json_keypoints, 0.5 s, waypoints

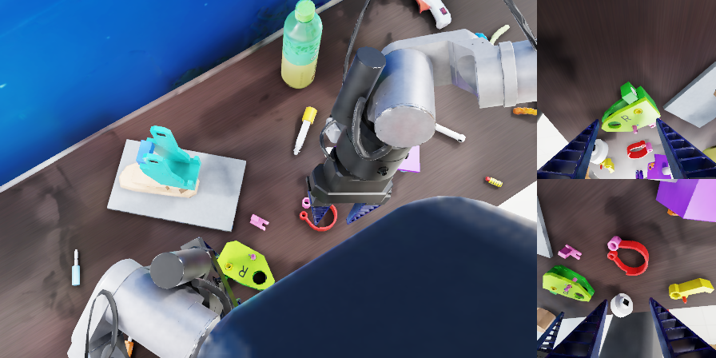R 234 -175 76, -11 32 -94, -44 -86 -25, 54. L 243 20 64, 10 -22 -97, 99 -8 12, 73. Camera 136 6 878, 25 -15 -96, -52 -85 0
{"right": {"points": [247.8, -213.9, 188.5, 250.5, -143.0, 84.9, 218.0, -207.0, 66.7]}, "left": {"points": [231.6, 46.7, 180.0, 289.6, 16.4, 69.1, 197.1, 23.7, 58.1]}}

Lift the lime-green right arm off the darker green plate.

{"right": {"points": [248.8, -213.0, 189.2, 251.9, -140.9, 86.3, 219.0, -205.7, 67.3]}, "left": {"points": [236.2, 0.7, 193.5, 282.5, -33.4, 78.0, 207.2, 23.3, 69.9]}}
